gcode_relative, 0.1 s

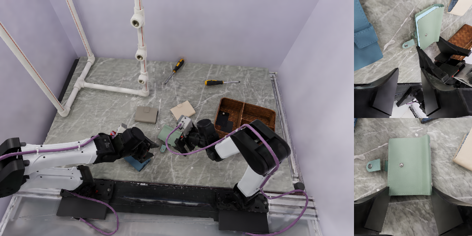R 245 -46 19, 37 77 -51, 90 -43 0, 74. L 164 62 86, 51 -37 -78, 63 -46 63, 44. Camera -180 -46 910, 52 2 -85, 7 -100 2

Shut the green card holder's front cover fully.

T1 G91 G1 X-1.0 Y0.1 Z0.1 A0.2 B0.1 C0.2 S88.2
T2 G91 G1 X0.0 Y0.0 Z0.0 A0.0 B0.0 C0.0 S44.2
